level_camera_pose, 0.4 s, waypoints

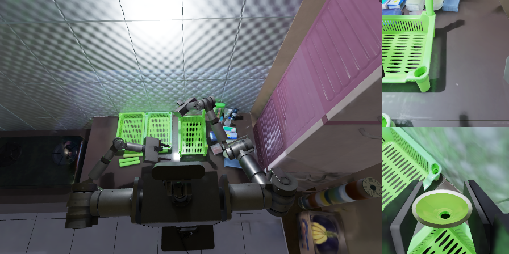R -86 1223 783, -45 78 44, 69 -1 73, 26. L -141 1239 464, 86 51 3, 4 0 -100, 80. Camera 1419, 0 89 46, 100 0 0
R479806446455578544569499573026 L465810366586551503504500400080

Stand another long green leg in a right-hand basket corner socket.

R479807446455578544568499573000
